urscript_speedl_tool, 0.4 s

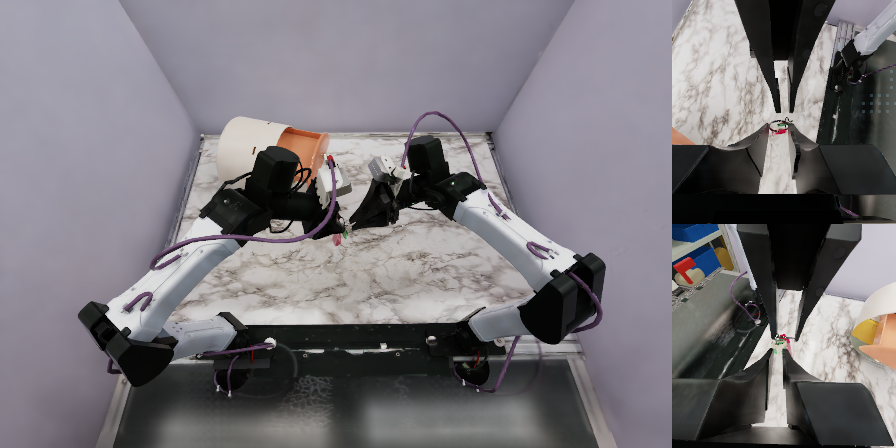R 43 564 328, -94 15 -32, -32 1 95, 15. L 6 561 325, 86 48 20, 26 -7 -96, 29. Camera 852, 0 87 49, 100 0 0

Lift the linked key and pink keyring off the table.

speedl(in_tool([0.000, -0.005, 0.013, -0.13, 0.01, -0.26]), a=5) # right
rq_move(213) # right
speedl(in_tool([0.000, 0.000, 0.000, 0.00, 0.00, 0.00]), a=5) # left
rq_move(211) # left
